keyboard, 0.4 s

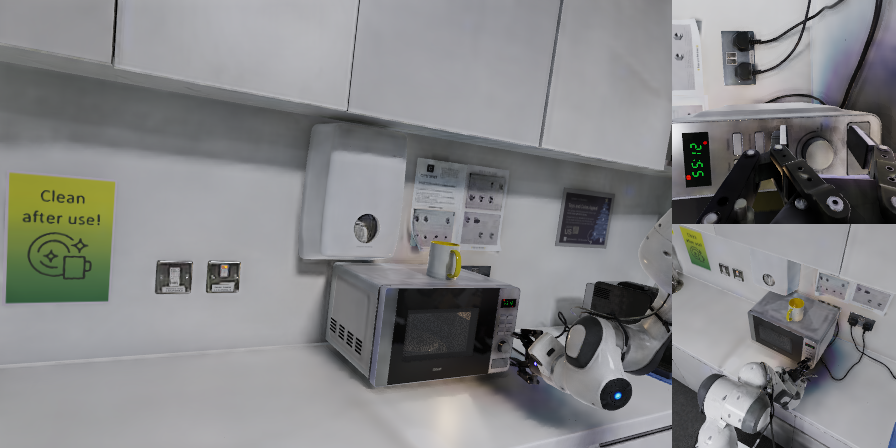R 526 386 1145, -17 11 98, 2 99 -11, 60. Camera 480, 1 9 100, 99 -11 0

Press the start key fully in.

> a2 f1 w6 x1
